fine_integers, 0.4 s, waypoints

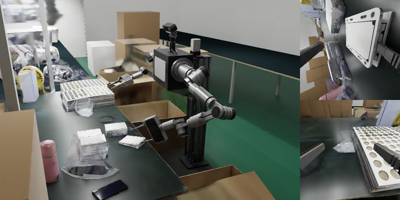R 446 -399 193, 94 0 -33, 1 -100 1, 92. L 409 272 67, 61 -62 -50, -35 36 -87, 92. Base. Camera 832 1761 868, -30 -89 -34, -95 32 0
44587,-39908,19298,25580,187,18168,9200,40931,27189,6651,-9171,22529,-12989,9162,0,0,0

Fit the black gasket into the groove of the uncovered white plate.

44599,-39905,19294,25584,181,18171,9200,39935,28844,8177,-9331,22425,-12966,9195,0,1,20
